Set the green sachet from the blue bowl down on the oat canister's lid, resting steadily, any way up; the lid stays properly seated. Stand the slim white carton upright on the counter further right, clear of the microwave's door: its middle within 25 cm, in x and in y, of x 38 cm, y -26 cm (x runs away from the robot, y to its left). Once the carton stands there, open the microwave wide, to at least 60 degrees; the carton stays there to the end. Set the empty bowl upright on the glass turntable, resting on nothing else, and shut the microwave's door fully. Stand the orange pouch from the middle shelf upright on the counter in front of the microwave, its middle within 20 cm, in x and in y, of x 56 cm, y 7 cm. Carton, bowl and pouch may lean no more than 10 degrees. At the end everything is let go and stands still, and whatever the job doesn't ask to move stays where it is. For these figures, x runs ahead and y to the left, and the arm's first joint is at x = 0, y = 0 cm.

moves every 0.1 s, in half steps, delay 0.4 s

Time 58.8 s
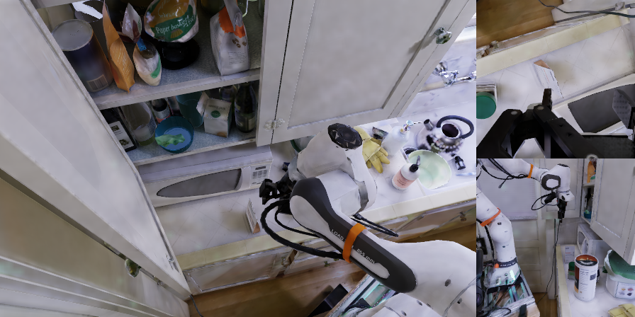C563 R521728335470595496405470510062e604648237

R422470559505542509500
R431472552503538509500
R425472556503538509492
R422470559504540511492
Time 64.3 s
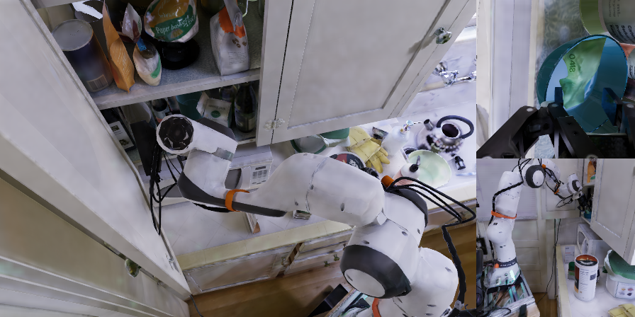C563 R451725386484586548473450582042e564657293

R492506497
R494506497
R494506497498494498460
R494506497498494498460
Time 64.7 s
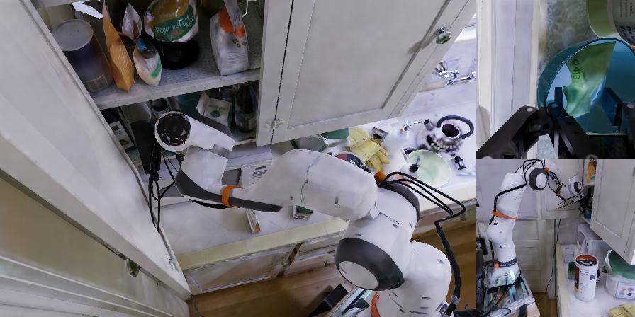C563 R451729387485588545473452584042e563660296

R494506497498496500461
R497506495498498500471
R497506495496498501472
R497506495496500501472
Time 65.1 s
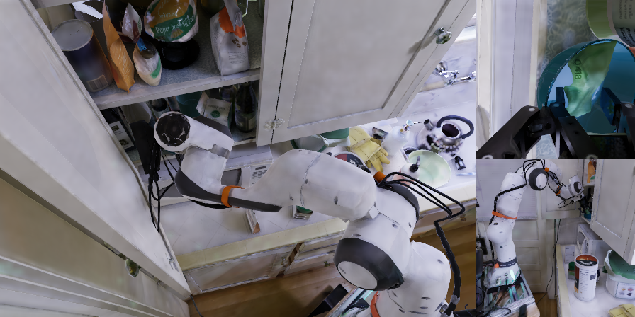C563 R450729387485588546472452583034e562660296

R497504495498500502472
R499504496
R499504496
R498504498
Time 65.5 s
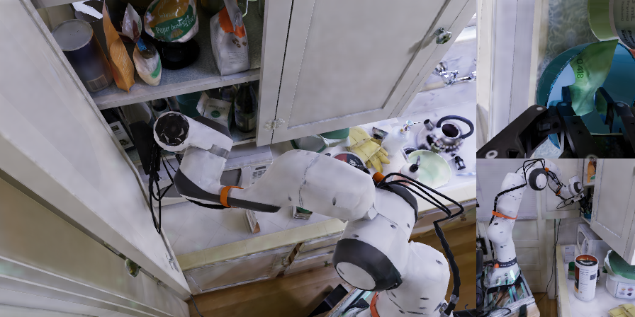C563 R450729388485588545471452583028e562660296

R498504498
R501488496502500502490
R501470492506500503490
R503454490508500503490
R506438489512500504490
R510424489513500506490
R516416490515502506490
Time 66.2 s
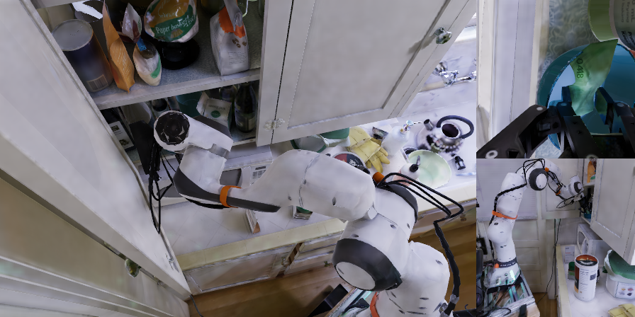C563 R450729387485588545471453583028e562660295

R518416490515502506490
R522420489516502504490
R522440489514502504490
R522460491510502501490
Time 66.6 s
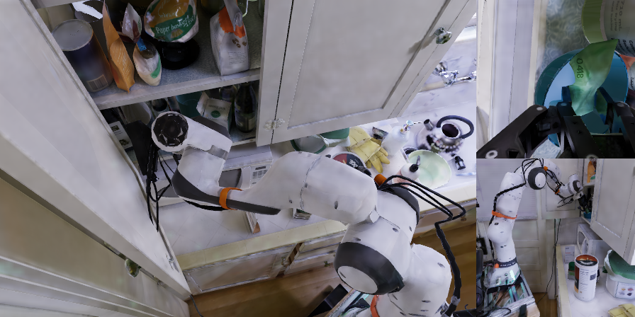C563 R448725386483587546471451582028e562659294

R521474495508502501490
R521482497506502501490
R518484499506502501490
R518482499506502501490
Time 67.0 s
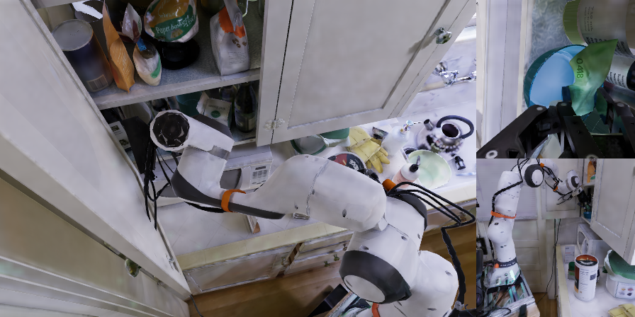C563 R448716385481585550472447580028e563657290

R516482498506502501490
R514486498
R510492498
R506498501
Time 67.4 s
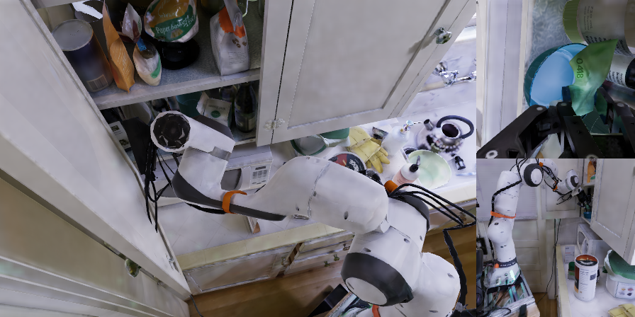C563 R449715384481584551471446579028e564656289

hold
R497504504
R495502503
R493502503
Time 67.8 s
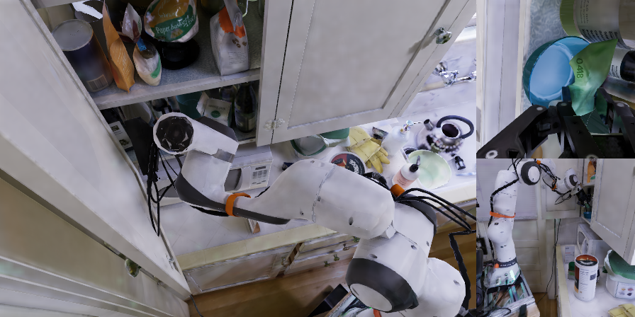C563 R451713384481583553472444578027e565654287

R493500503
R493500503
R494500501
R494500501
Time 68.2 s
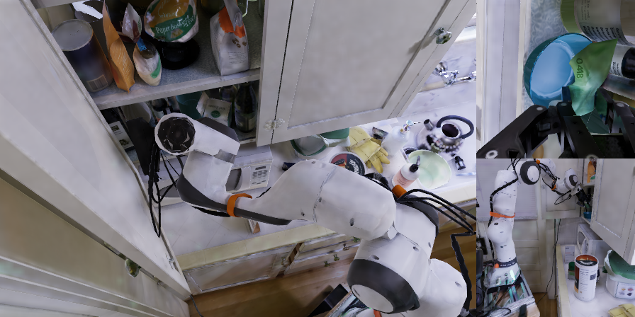C563 R452713384481583553472444578027e566654287

R494500501
R494500501
R494500501
R494500501
R493500503
R495498503
R497498504
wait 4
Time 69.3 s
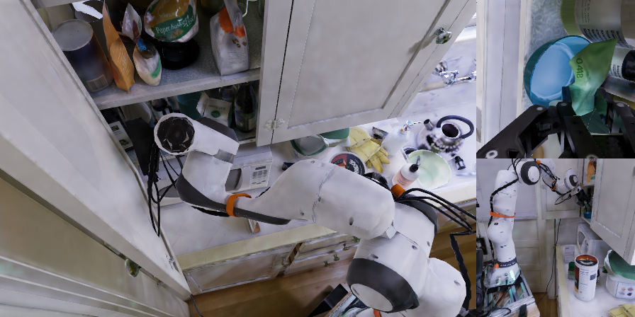C563 R451713384481583552472444578027e565654287

hold
R522498487
R544496474
R569496460
R593494443
R609494431
R598496440
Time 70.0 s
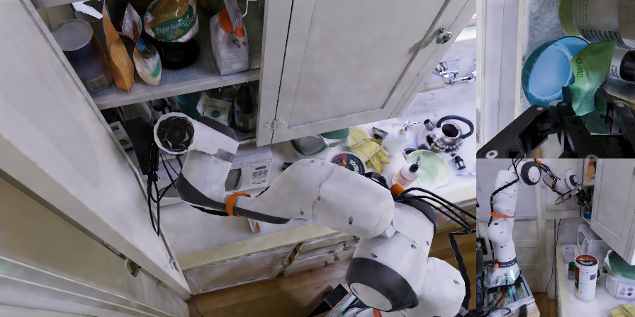C563 R451713384481583553472444578027e566654287

R605502445
R611508450501502496490
R623512452501502494490
R605510461
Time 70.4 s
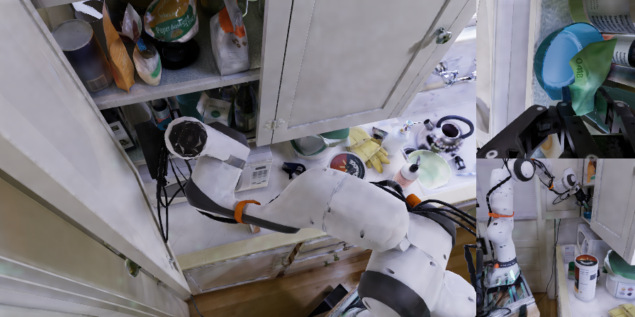C563 R458712380480583552473444578027e570650280

R610514468501502492490
R613520474501502492490
R622526480501504490490
R602522483501504492490
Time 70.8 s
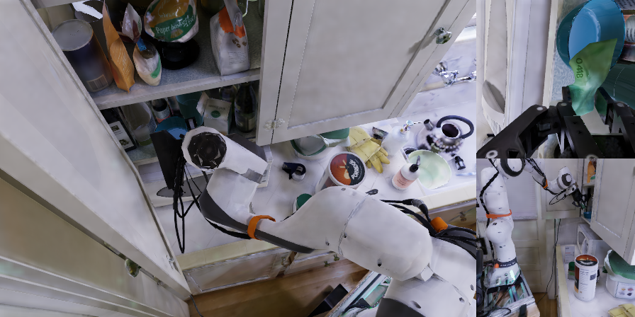C563 R469713374483583553472445578027e575647269

R603522485501504492490
R605524485501502492490
R615528487501502490490
R597524486501502492490
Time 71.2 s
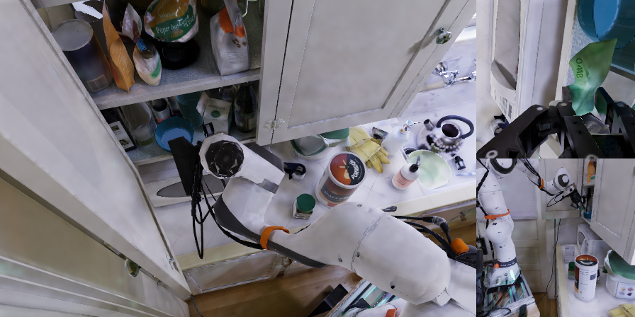C563 R481715372488584553470446579027e579645261

R599524487501504492490
R603524485501504490490
R613528487502504488490
R599522488501502490490
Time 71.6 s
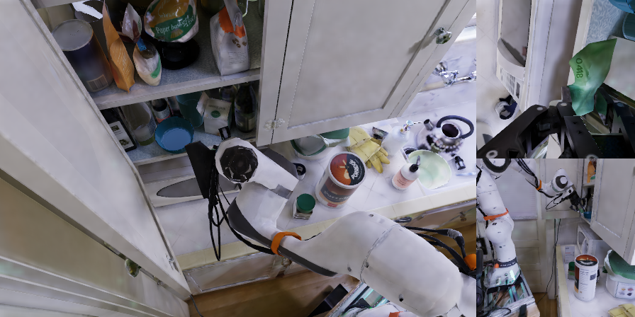C563 R493719372494584554469447579027e581645255

R601522489503502490490
R604522491504502488490
R615526491504502486490
R598520492504502488490
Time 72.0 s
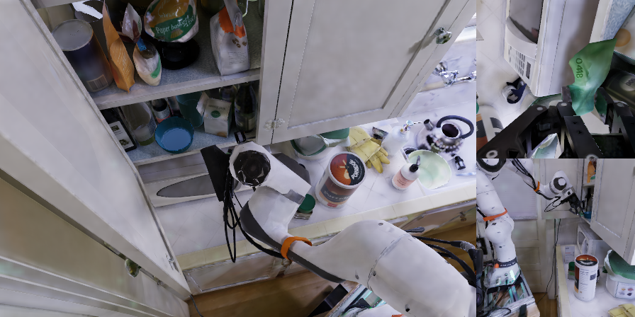C563 R504723371500584554468449580027e583645250

R600522491504502488490
R602522491504502488490
R613526491504502486490
R597522490503500490490
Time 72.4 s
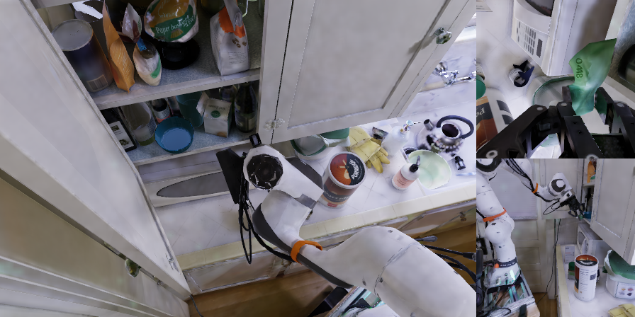C563 R515726371506584554466451580027e585645246

R598522490505500491490
R601524489504502488490
R613526489504502486490
R593522488503502490490
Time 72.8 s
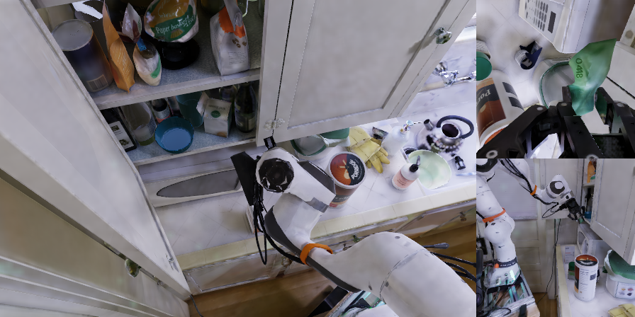C563 R527730371512583554465453581027e586646243

R595522488503500490490
R599524488504500488490
R611528488504502486490
R593522488503502490490
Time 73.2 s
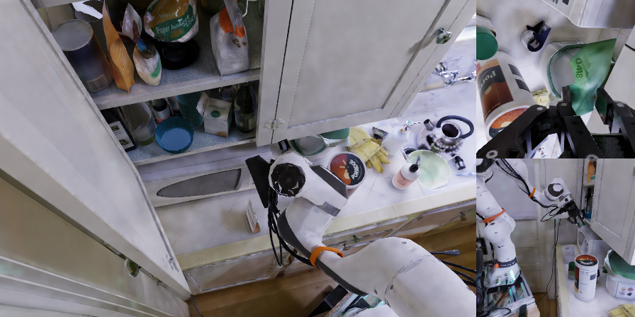C563 R539734371518582555464454581027e587646239

R593524486503502490490
R597524486504500488490
R607528486502502486490
R591522485501502490490
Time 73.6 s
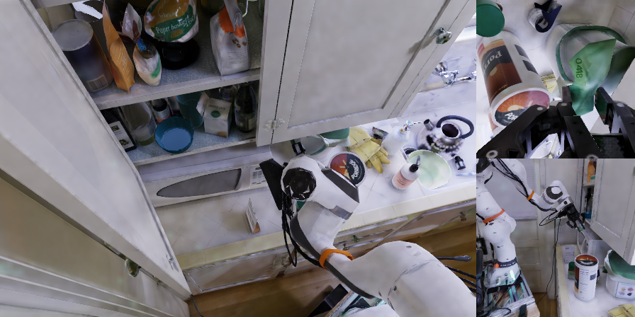C563 R551737372524580555462456581027e586647237

R591524487501502490490
R592526492503500490490
R604530493504502488490
R586526491503502492490
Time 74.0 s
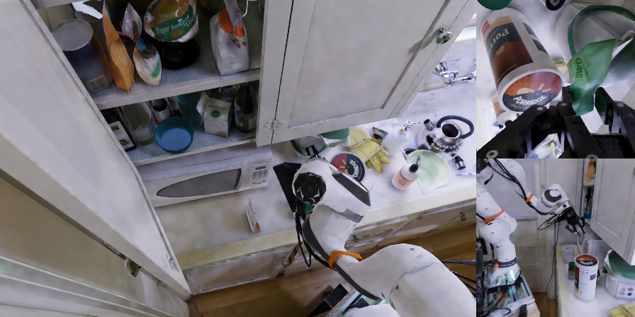C563 R562741372531578555461458582027e585647235

R583530500503504492490
R576530507503504492490
R575534515501504490490
R566538516501504492490
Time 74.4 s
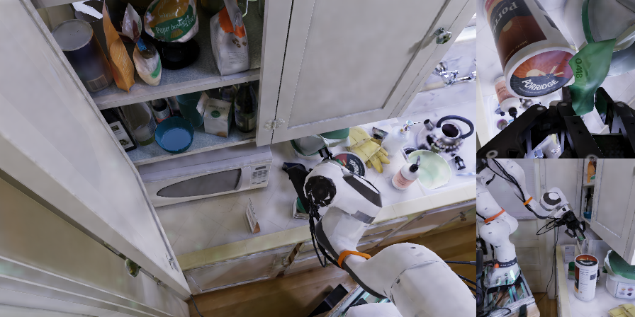C563 R574744372536575555459460582027e583648235

R545534511
R535528511500504498490e496492538
R528520512e501494535
R526516516500502498490
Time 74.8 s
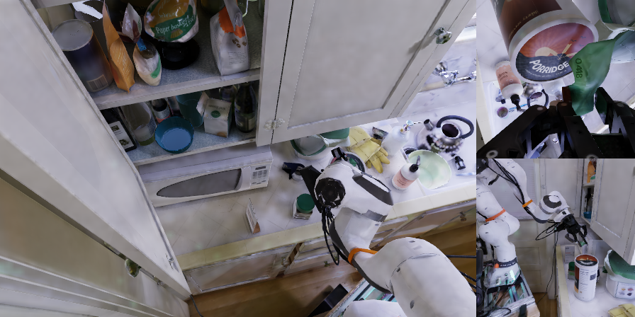C563 R585747375541572556457461582027e580647237

R526514514
R527514512500502498490
R523514511
R521514509
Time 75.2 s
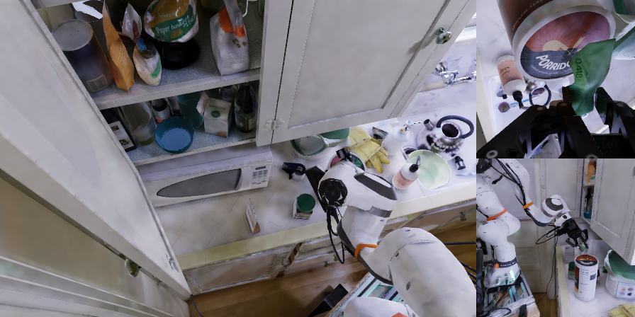C563 R590751376544571556457462582027e579646243

R519514509500502500490
R515512506
R512510504
R508506501
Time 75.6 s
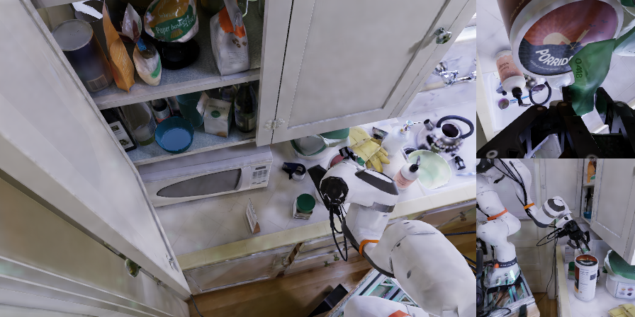C563 R593752378546570555457463582027e579646246

R506504499
R506504499
R507504497
R507504497
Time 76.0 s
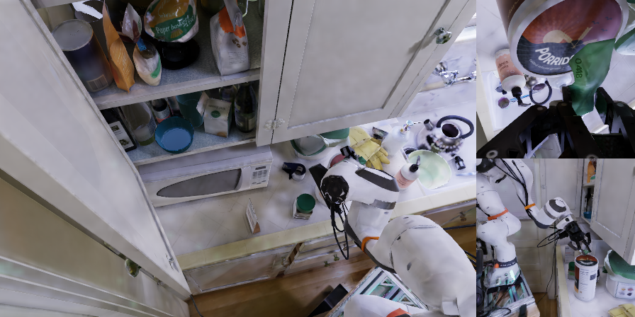C563 R595753379546569555457463582027e579645249

R505504497
R503504496
R501502496
R499502496
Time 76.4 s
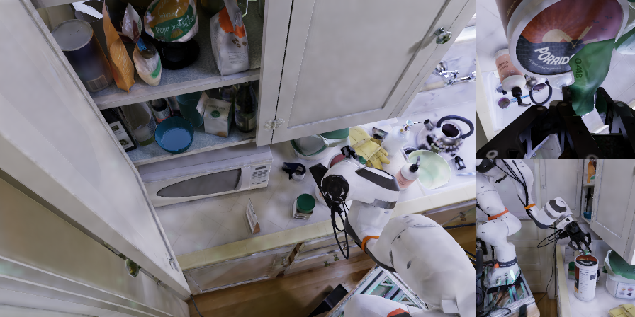C563 R595753380546569555457463582027e579645249

R499502496
R501502496
R501502496
hold
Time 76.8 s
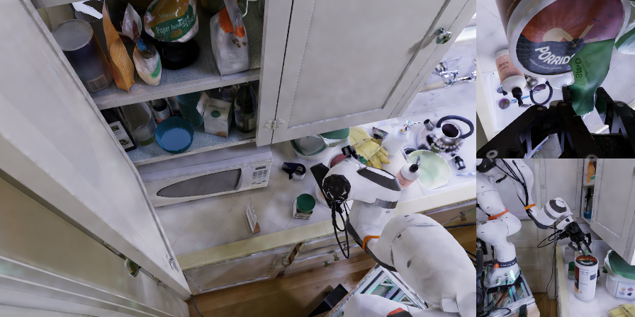C563 R595754380546570555457463582027e579645249

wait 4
R498506500
R498512500
R496516501
R496516501
R497518504
R497518506
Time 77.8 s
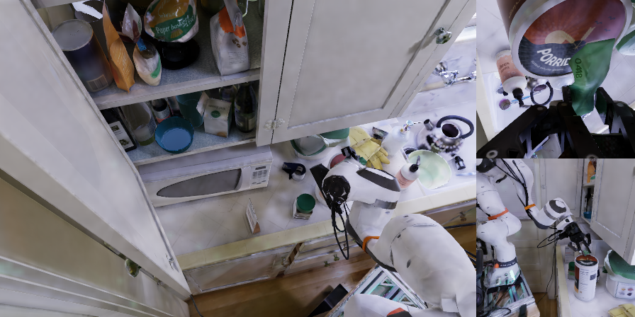C563 R595754379546570555457463582027e579645249

R499520506
R497518506
R497514508
R497508508
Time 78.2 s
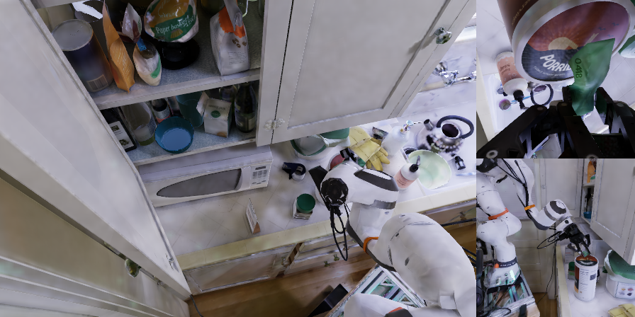C563 R595756379546569555457463582027e579645250

R499504508500500500520
R499500510500500500520
R499500510500500500520
R499500510500500500512
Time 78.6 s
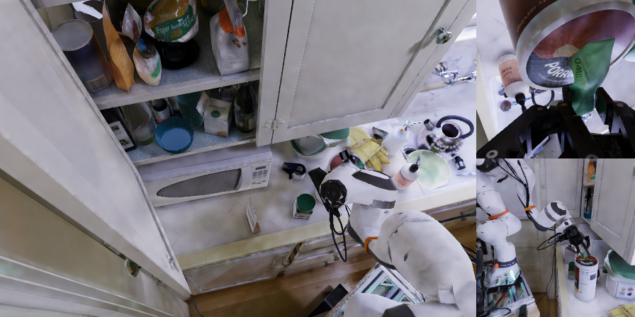C563 R595758379546569555457463582027e579645252

R499500510
R499500508
R499500508
R499500504
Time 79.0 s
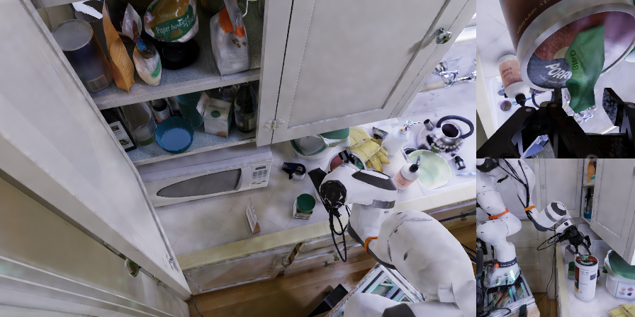C563 R595759379546569555457463582045e579645252

hold
hold
hold
hold
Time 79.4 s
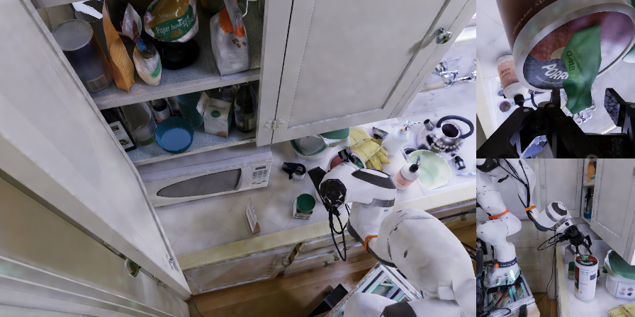C563 R595759380546570555457463582046e579645253

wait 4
R502472498
R502444498
R487424490494492499500
R472412482490482499500
R454432467484470496500
R442458453479462495500
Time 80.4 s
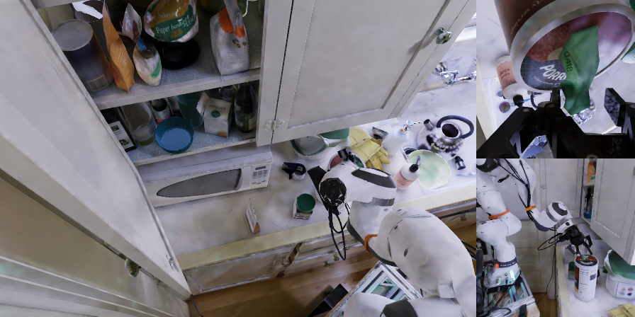C563 R594758380546570555457463582046e579645253

R436486442474458496500
R434500440470456498500
R434504440470454498500
R434504442470454498500
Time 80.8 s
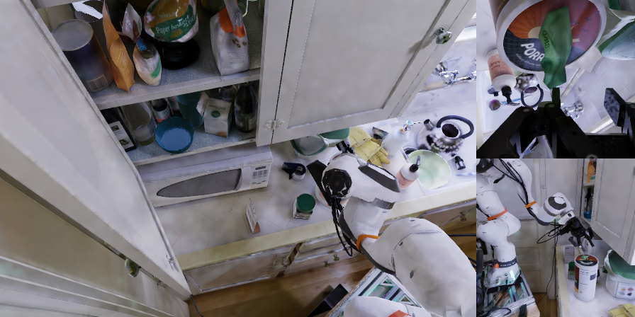C563 R590747381541572556450467580046e580646245

R434504444470452498500
R432504443470452498500
R432504443470452500500
R430504443470452500500
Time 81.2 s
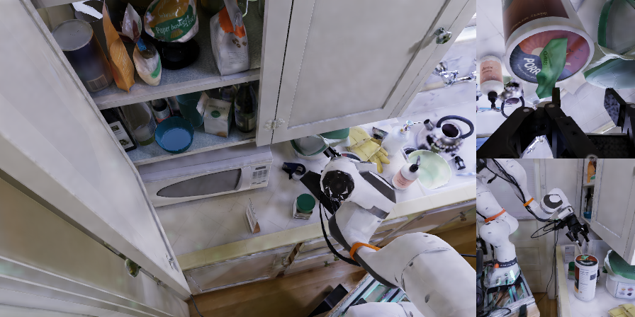C563 R579746375531578555432478570046e586646238

R430506443468452499500
R427506445468450499500
R423514446468450499500
R419520447467452501500
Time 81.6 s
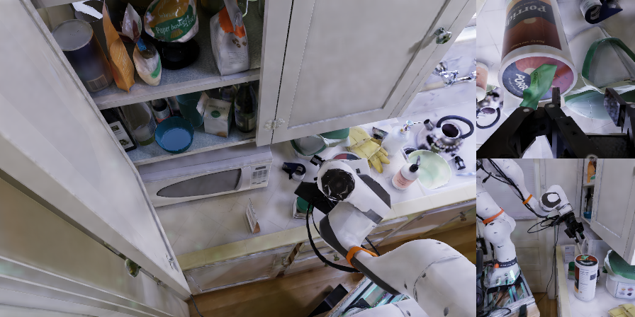C563 R568746369521584550417488555046e593647236

R439518461475464502500
R439528463476468500500
R437540464476468500500
R436544466476468500500
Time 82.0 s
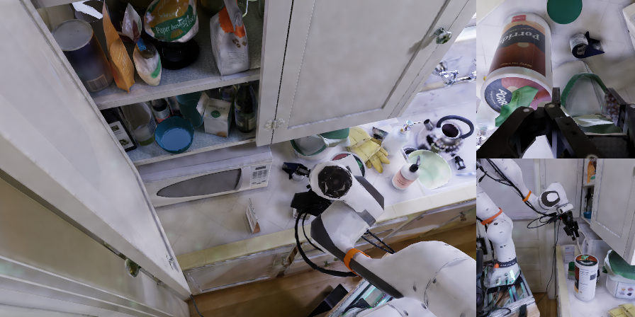C563 R558748362512590542407496535046e600647237

R430550465476468500500
R426554465474468500500
R424556464476468500500
R422558464474468500500
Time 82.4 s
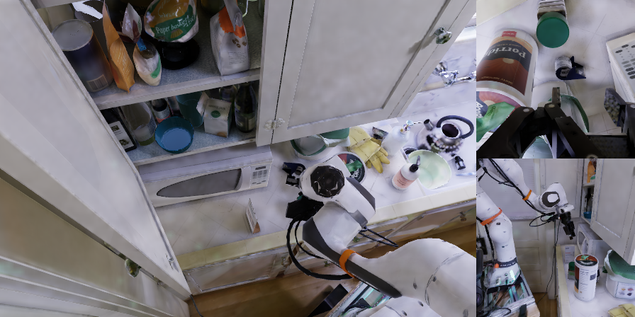C563 R549751357507593536402499520046e602647240

R420560466476466500500
R422558468475466502500
R422558470475468502500
R425554473477470503500
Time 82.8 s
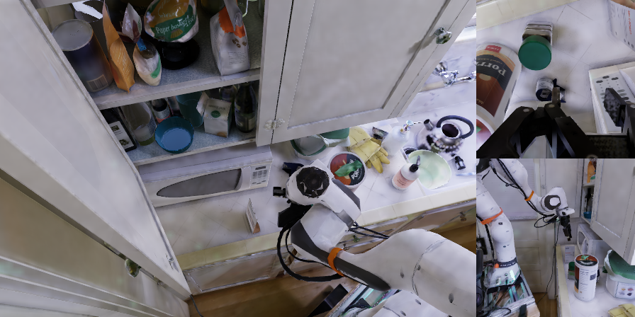C563 R539759351503596528400502505046e600645247

R433550478481474503500
R440542483483476504500
R455532491487482504500
R462524494489486504500
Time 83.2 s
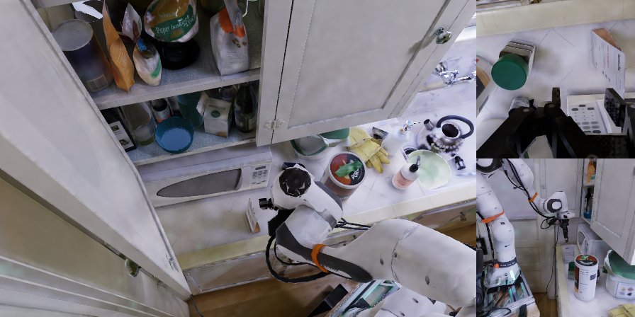C563 R529767345502598518401504489046e595644255

R468520495491488505500
R469518493491490505500
R471516494493490505500
R473516494493490505500
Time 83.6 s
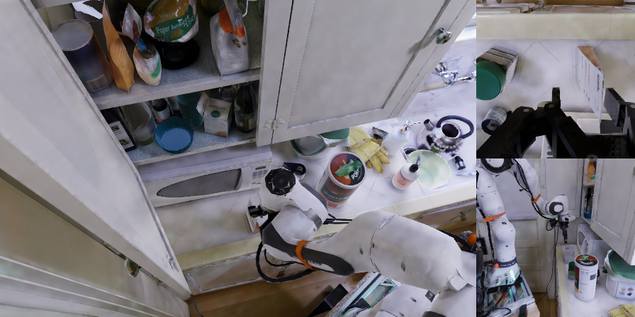C563 R522772342501599511402504478046e589644262

R475514494493492505500
R475514494493492505500
R474512496493492505500
R478510497493494505500
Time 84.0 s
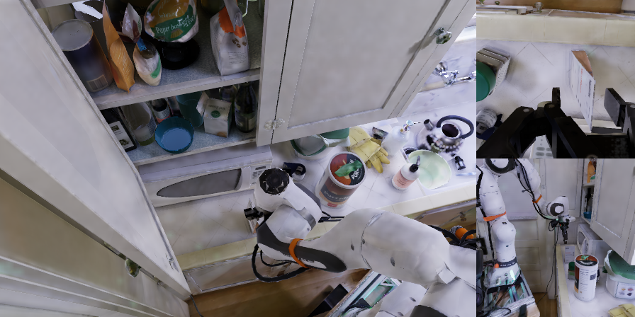C563 R519775341501600509404504474046e587644264

R484506500495496505500
R488504500495498505500
R490502500495498505500
R490502499497498506500
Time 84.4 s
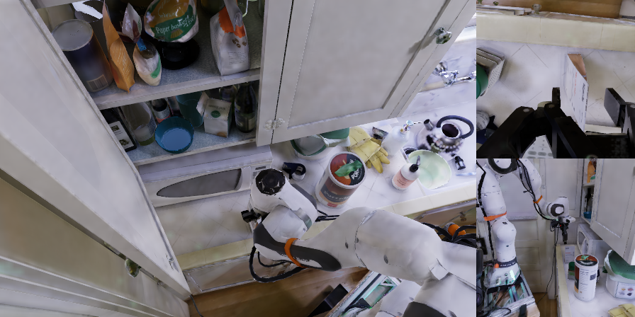C563 R517776340501600507404503471046e585645266

R490502499497498506500
R492502501497498506500
R496502501
hold
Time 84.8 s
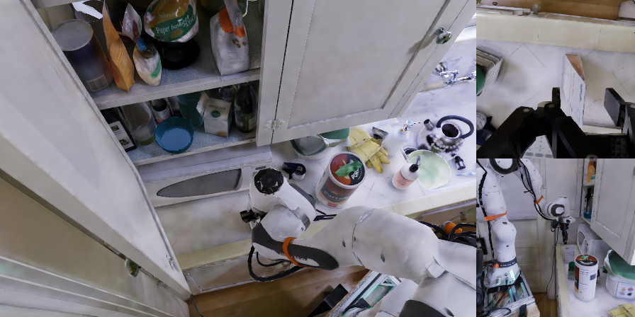C563 R516777340501600506405503470046e584645266

hold
hold
hold
hold
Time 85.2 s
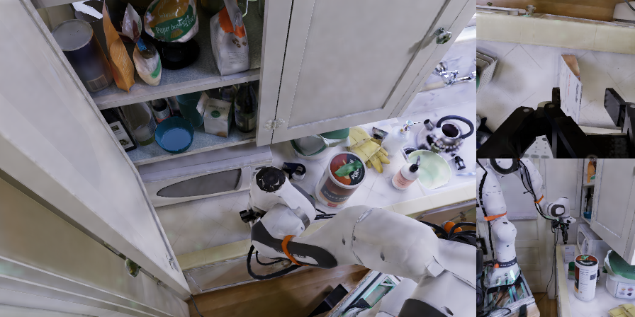C563 R515777340499600505405500469046e584645267

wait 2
R489514523
R479530545
R479530545
R478550553
R478566555
R483556544
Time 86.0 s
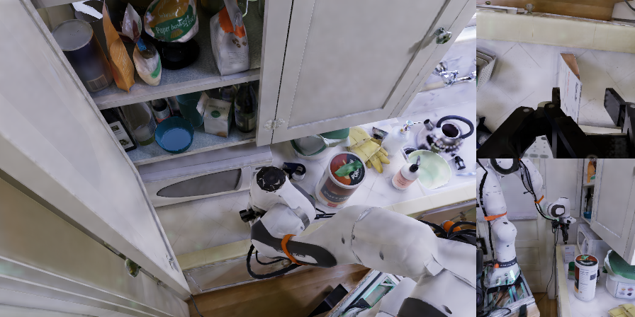C563 R514777341498600505405500469046e583645268

R489564533
R495562519
R498560512
R499542508
